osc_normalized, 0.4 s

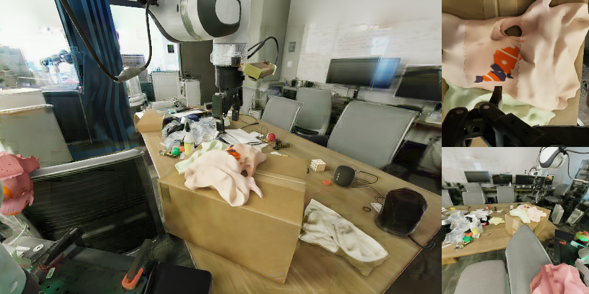R 471 -253 442, 1 0 -100, -97 26 -1, 89. Camera -41 -345 632, 87 20 -45, 22 -98 0

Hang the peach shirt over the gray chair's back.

[-0.004, 0.008, -0.508, -0.025, 0.005, -0.022, -0.99]
